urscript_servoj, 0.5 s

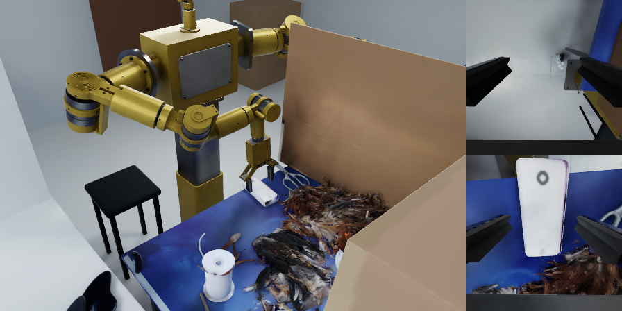R joints -22 111 18 -50 58 91 -91, 263 59 41, 1 10 -100, 14 98 10, 90. L joints 34 49 -62 -114 -77 136 -70, 349 489 143, 0 2 -100, 1 -100 -2, 91. Camera 1036 -784 966, -61 55 -56, 67 74 0
servoj([-0.3792, 1.9290, 0.3165, -0.8767, 1.0048, 1.5911, -1.5835]) # right
rq_move(4) # right
servoj([0.5921, 0.8584, -1.0809, -1.9964, -1.3423, 2.3694, -1.2194]) # left
rq_move(0) # left

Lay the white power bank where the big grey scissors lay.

servoj([-0.4239, 1.9430, 0.2915, -0.8318, 0.9745, 1.5382, -1.6076]) # right
rq_move(0) # right
